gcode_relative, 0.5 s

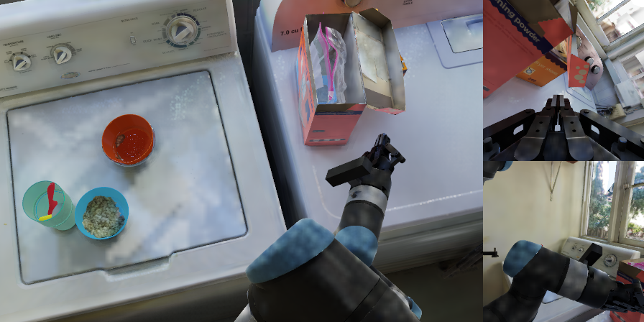R 546 -391 165, 80 -50 -34, -8 -65 76, 1. Camera 151 -12 1274, 35 -7 -94, -19 -98 0

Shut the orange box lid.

G91 G1 X45.1 Y-17.0 Z-10.7 A0.0 B0.0 C0.0 S0.7
